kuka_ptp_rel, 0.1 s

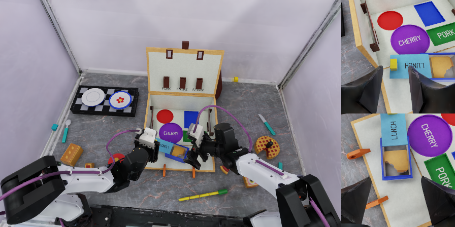R joints 26 83 37 5 -37 -27, 269 -71 91, 27 80 -53, 94 -33 -1, 86. L joints -53 82 23 38 -36 -11, 285 81 104, 92 -26 -30, -27 -96 -1, 42. Camera -83 -12 884, 55 3 -83, 8 -100 2

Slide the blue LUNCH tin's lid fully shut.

R: PTP_REL {A1 -0.07, A2 0.59, A3 -0.05, A4 0.59, A5 -0.20, A6 -0.17}
R: GRIP(86.9)
L: PTP_REL {A1 0.22, A2 0.66, A3 -0.14, A4 0.82, A5 0.22, A6 -0.01}
L: GRIP(41.9)
